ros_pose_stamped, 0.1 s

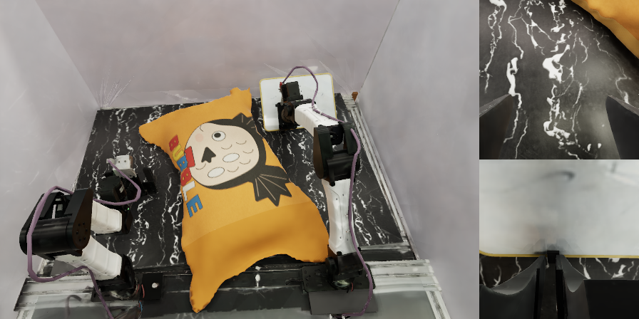R 566 -222 45, 61 4 -79, 7 -100 0, 11. L 352 312 51, 95 -3 -32, 0 -100 8, 89. Camera -166 -36 882, 57 0 -82, -4 -100 -3
right_pose: {position: {x: 0.5665, y: -0.2219, z: 0.0447}, orientation: {x: -0.946, y: -0.032, z: -0.323, w: 0.012}}
right_gripper: {position: 0.0111}
left_pose: {position: {x: 0.3523, y: 0.3123, z: 0.0509}, orientation: {x: 0.812, y: 0.022, z: 0.583, w: 0.035}}
left_gripper: {position: 0.0894}

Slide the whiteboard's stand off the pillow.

right_pose: {position: {x: 0.5369, y: -0.2445, z: 0.0447}, orientation: {x: -0.940, y: -0.091, z: -0.326, w: 0.032}}
right_gripper: {position: 0.0000}
left_pose: {position: {x: 0.3524, y: 0.3123, z: 0.0511}, orientation: {x: 0.812, y: 0.022, z: 0.583, w: 0.035}}
